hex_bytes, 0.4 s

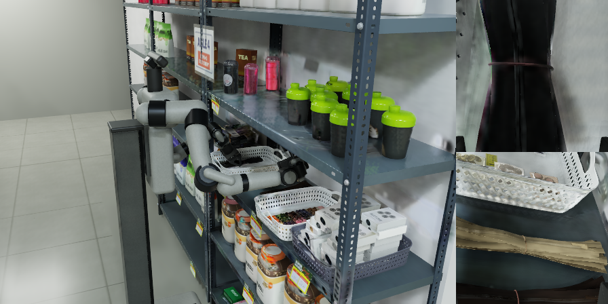R 242 641 1612, -20 30 93, 91 -30 29, 64. L 45 789 2015, 47 81 35, 43 14 -89, 61. Camera 815, 0 34 94, 100 0 0

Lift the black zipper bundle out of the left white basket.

8008008008008008004708007F982876180E791D31
